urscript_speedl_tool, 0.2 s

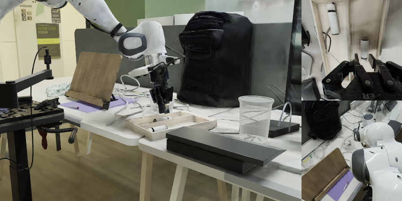R 51 283 1159, 15 97 -17, -50 22 84, 34. Camera 337, 0 21 98, 100 0 0

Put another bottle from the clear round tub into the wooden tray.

speedl(in_tool([-0.016, 0.008, -0.092, -0.06, 0.09, 0.64]), a=5)
rq_move(156)
